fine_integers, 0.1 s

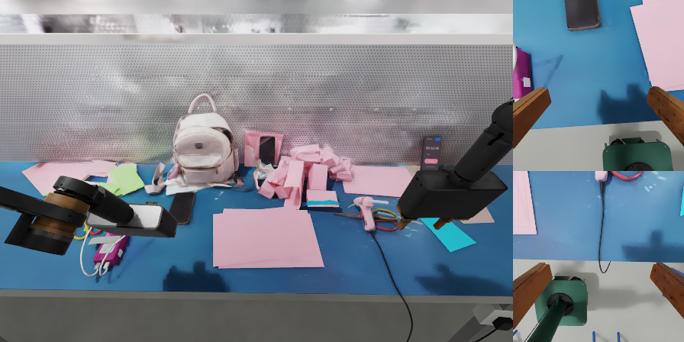R 609 -356 207, 20 0 -98, 2 -100 0, 72. L 634 250 150, 48 -3 -87, -6 -100 0, 72. Base. Head 0 36. Camera 230 1 610, 82 1 -57, 1 -100 0
60939,-35598,20719,-31235,-290,-3201,7198,63362,25021,14951,30208,-937,7821,7194,0,0,0,3,6338

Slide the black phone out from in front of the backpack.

60941,-35590,20718,-31219,-314,-3208,7198,63363,25026,14964,30197,-952,7827,7195,998,-94,17,0,6339
